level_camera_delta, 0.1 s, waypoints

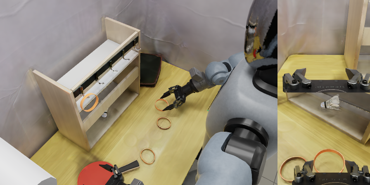R 116 957 757, -75 66 -7, -13 -5 99, 67. L -162 854 359, -79 35 51, 54 0 84, 85. Camera 1006, 0 75 66, 100 0 0

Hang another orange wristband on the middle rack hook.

R499498500501500500483 L500500501500500500501
